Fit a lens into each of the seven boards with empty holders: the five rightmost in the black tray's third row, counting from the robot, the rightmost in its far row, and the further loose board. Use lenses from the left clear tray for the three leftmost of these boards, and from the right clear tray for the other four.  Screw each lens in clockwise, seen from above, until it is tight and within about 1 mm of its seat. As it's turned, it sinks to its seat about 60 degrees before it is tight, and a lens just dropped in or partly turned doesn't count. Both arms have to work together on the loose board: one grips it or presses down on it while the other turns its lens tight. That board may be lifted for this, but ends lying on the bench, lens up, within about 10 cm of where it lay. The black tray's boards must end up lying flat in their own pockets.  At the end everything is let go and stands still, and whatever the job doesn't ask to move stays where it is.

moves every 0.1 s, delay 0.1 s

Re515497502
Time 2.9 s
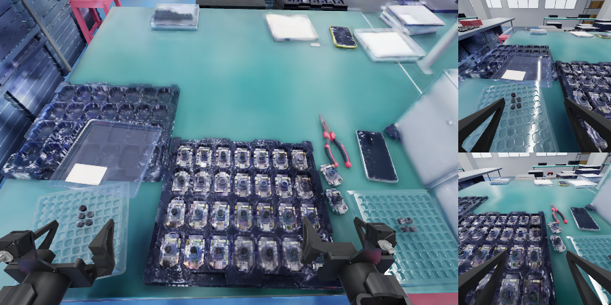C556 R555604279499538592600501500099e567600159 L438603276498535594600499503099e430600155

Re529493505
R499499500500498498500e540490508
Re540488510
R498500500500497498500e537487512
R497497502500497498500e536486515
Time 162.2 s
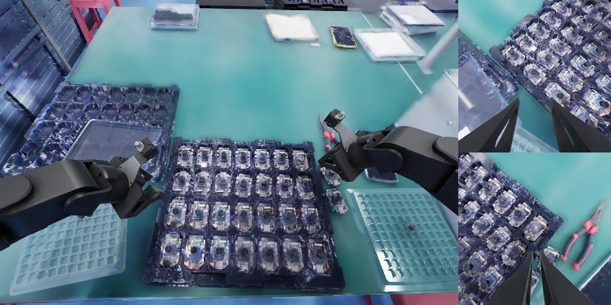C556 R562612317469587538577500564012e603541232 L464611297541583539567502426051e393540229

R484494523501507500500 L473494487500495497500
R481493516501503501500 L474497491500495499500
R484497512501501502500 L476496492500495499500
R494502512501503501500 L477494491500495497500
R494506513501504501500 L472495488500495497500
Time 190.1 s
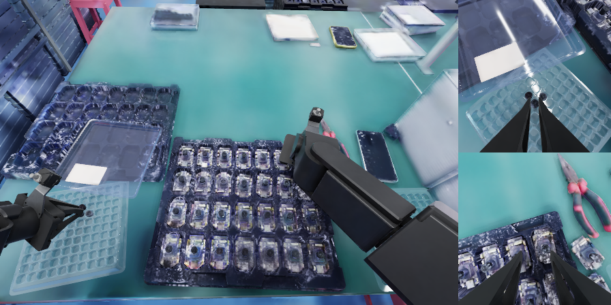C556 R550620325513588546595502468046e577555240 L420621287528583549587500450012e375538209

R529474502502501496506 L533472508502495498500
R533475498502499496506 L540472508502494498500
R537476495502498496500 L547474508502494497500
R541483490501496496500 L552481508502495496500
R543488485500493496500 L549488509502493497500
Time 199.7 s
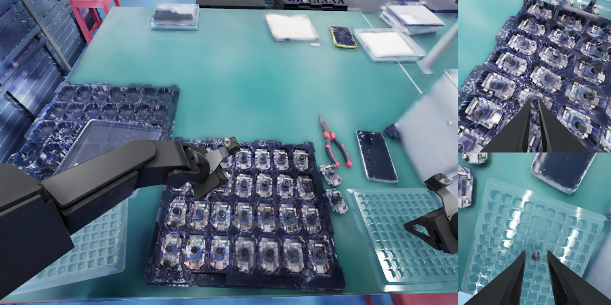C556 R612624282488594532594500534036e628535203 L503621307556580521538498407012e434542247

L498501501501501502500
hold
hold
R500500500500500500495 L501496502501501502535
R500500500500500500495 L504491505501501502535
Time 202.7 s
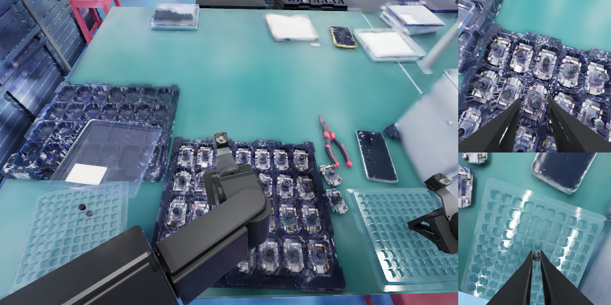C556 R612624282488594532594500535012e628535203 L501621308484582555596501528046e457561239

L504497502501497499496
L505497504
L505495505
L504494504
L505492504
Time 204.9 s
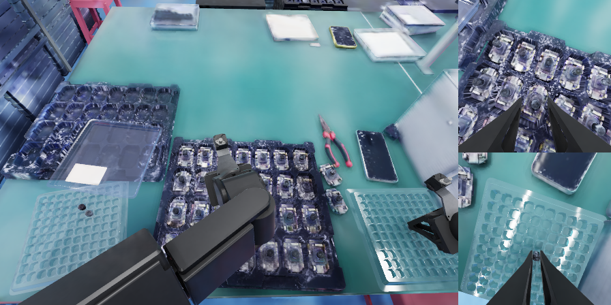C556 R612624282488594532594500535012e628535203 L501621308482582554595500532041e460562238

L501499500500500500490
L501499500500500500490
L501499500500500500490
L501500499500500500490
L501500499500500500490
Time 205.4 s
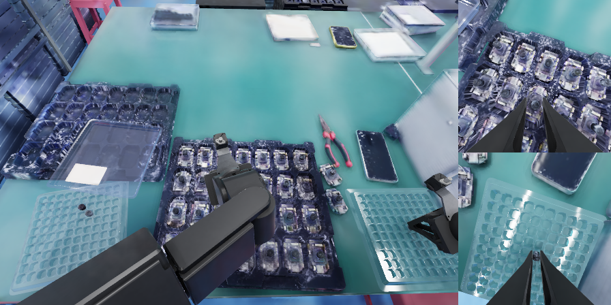C556 R612624282488594532594500535012e628535203 L501621309482582555595500532024e460562238

L502500499500501500490
L502500499500501500491
L501500500500500500493
L500501500500500500494
L500501500500500500495
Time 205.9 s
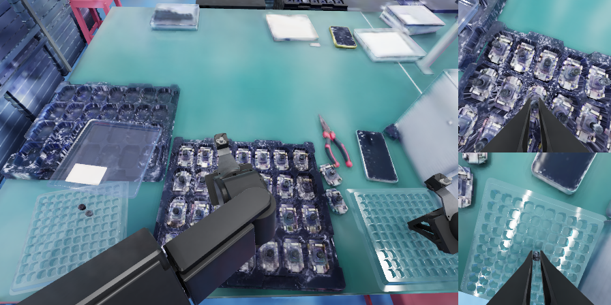C556 R612624282488594532594500535012e628535203 L502621308482582555595500532012e460562238

L499501500500500500495
L499501500500500500505
hold
hold
hold
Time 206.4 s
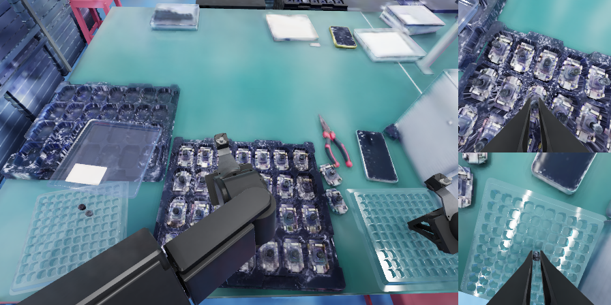C556 R612624282488594532594500535012e628535203 L502621308482582555595500532012e459562238

L496503498500504500500
L493506496500508500500
L493507494500515500500
L492511492500519501500
L492509493500520501500
L491508494499519501500
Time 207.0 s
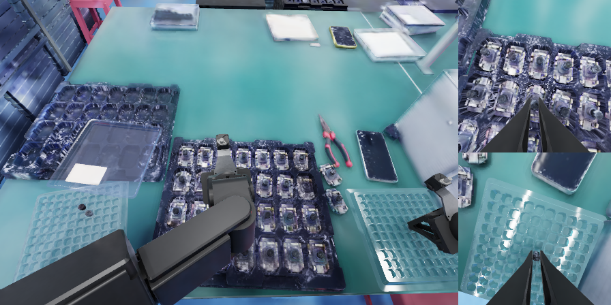C556 R612624282488594532594500535012e628535203 L502621308496581559600498509012e449562239

L493506496499519501500
L494506498499519502500
L494505499499519502500
L495504499499519502500
L494505499499519501500
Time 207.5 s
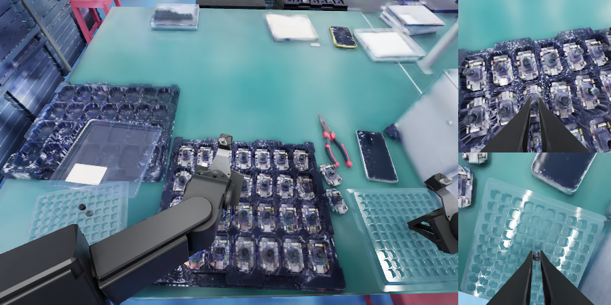C556 R612624282488594532594500535012e628535203 L502621309517580557596499473012e437559240

L494504500499519501500
L494505501499518502500
L495506502499518502500
L493506503499518502500
L493506504500517502500
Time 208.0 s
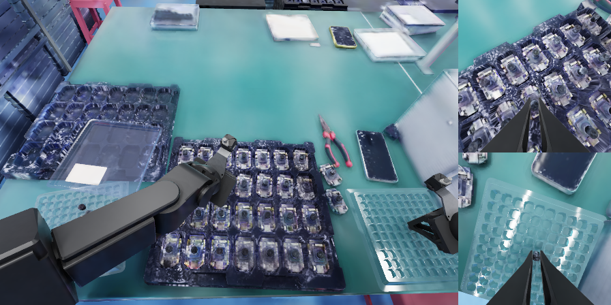C556 R612624282488594532594500535012e628535203 L503621308536581547580499440012e429553242

L492506504500517502500
L492506504500517502500
L493504503500517502500
L494503502500517503500
L497501500500518503500
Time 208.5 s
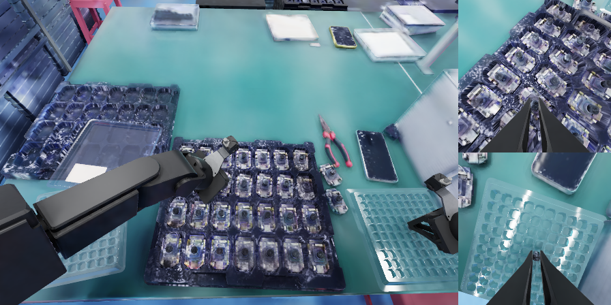C556 R612624282488594532594500535012e628535203 L503621308550580532555498417012e429547245

L499499499501518502500
L498500501501510502500
L498501502
L499501502
hold
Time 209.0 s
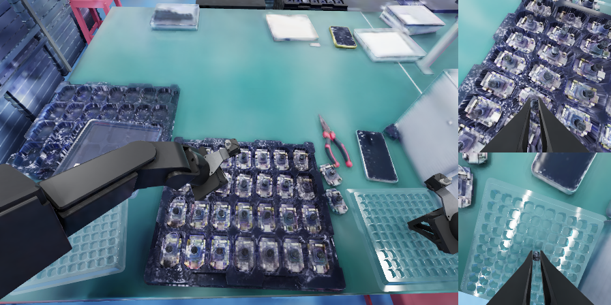C556 R612624282488594532594500535012e628535203 L503621307554581522538499408012e433542247

hold
hold
hold
hold
hold
hold
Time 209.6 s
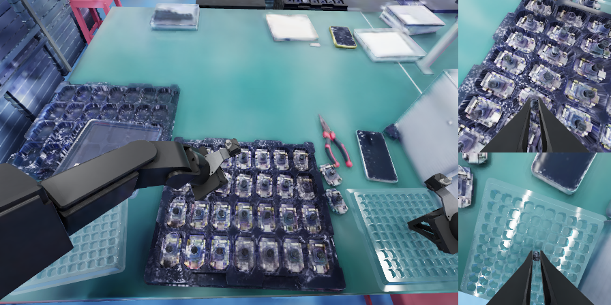C556 R612624282488594532594500535012e628535203 L503621307554581522538500407012e433542247

hold
R501499500 L500498500500500500535
R501498501 L500496501500500500535
R502496501 L500494500500500500525
R502494503 L501492500500500499506
R503492503 L501492500
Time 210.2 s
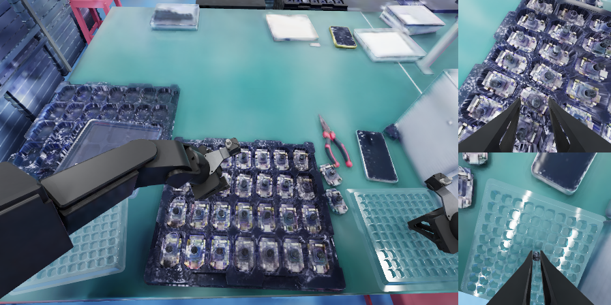C556 R612624282488594532594500535012e628535204 L502621307553582522538500408046e433542248

R505491504 L503491498
R506488504 L502489499
R507485505 L502486499
R497480508501497500500 L499483500
R490476509501494500500 L499480500
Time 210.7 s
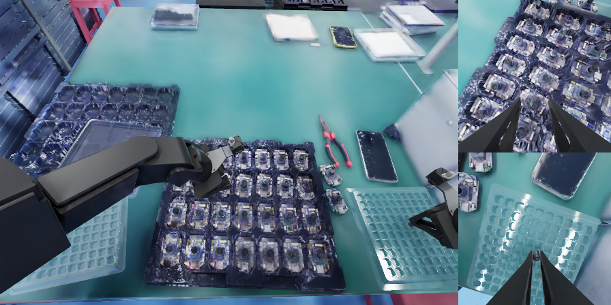C556 R611621284488594531593500536012e628534204 L504618307553582521537500407046e432541248

R480474512502490500500 L494477497500497498500
R474476513502488500500 L490476494500495498500
R475480512501490500500 L489478491500496498500
R470489513501488500500 L484476488500493498500
R463497514501485500500 L481472485500491497500
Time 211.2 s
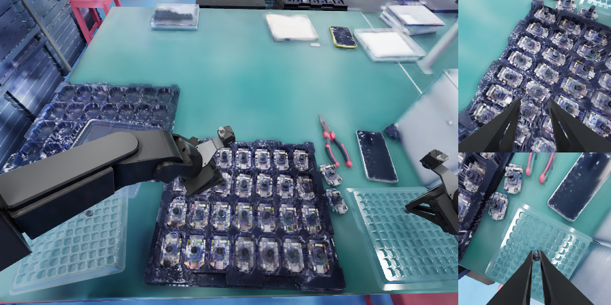C556 R602611288483594529587500550012e627531207 L498610306549583527546501411046e422538246

R464500513500487501500 L480472482500492496500
R467500514500488500500 L477484480500490497500
R472499515501487499500 L477492477499489497500
R474499514501488500500 L479500473498491497500
R472499515500489500500 L475503474498490498500
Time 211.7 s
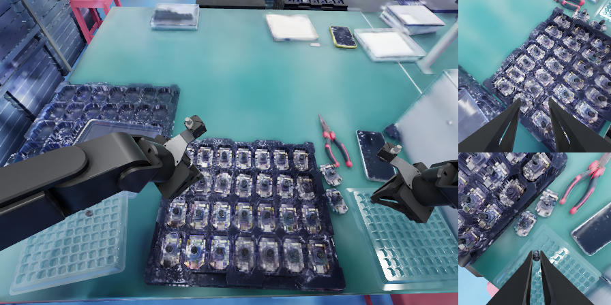C556 R584611293476594524571500570012e621533216 L485602302543582538564502423046e406538239

R471500515500488499500 L473499477499488498500
R472499516500489500500 L476498478499490498500
R471499515500488500500 L475500477499490498500
R473500516501488499500 L473499478499488498500
R475500515501490499500 L475499478499489498500
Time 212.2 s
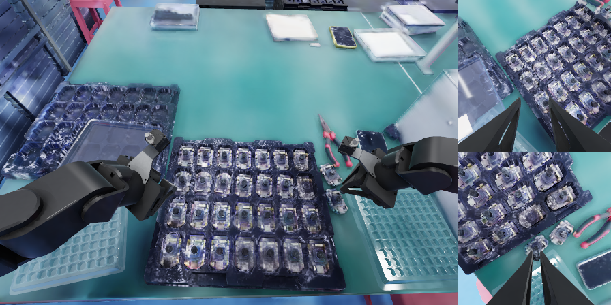C556 R569611299471594518553500585012e612535227 L471602295534581547580501440046e395540230

R474500514500490500500 L476499480499490499500
R478500512500491500500 L480498481499492498500
R483500513500493499500 L483498483499493498500
R491499508500496499500 L488499487499495499500
R496503507500498499500 L493499489500497499500
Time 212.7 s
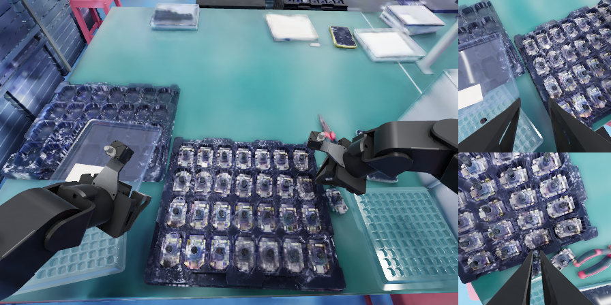C556 R556611304468594513537500593012e601535236 L460602289525582552589501455046e387542223

R497507504500497500500 L495499490500498498500
R495508505500497499500 L492500490499497499500
R494506505 L491500492499497499500
R496503504500499500500 L495499493
R500504503 L497500493
